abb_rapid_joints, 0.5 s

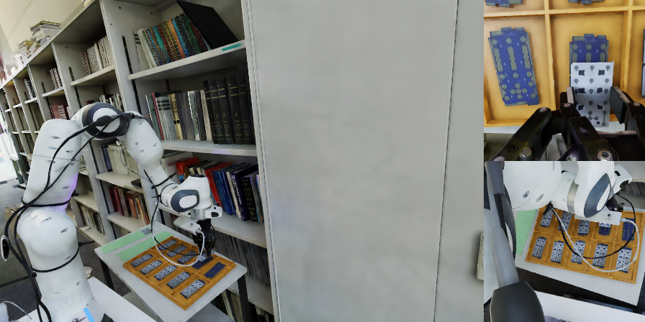R joints -10 22 -4 -137 6 155 -10, 456 -126 12, -9 2 -100, 17 99 0, 42. Camera -245 -837 643, 81 53 -25, 52 -84 -12
MoveAbsJ [-10.1,22.5,-4.3,-136.6,6.5,154.5,-9.8], vmax, fine, tool0;
g_MoveTo 42.4;

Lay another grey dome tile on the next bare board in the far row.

MoveAbsJ [-10.3,22.2,-4.1,-139.6,6.8,157.1,-10.2], vmax, fine, tool0;
g_MoveTo 30.1;
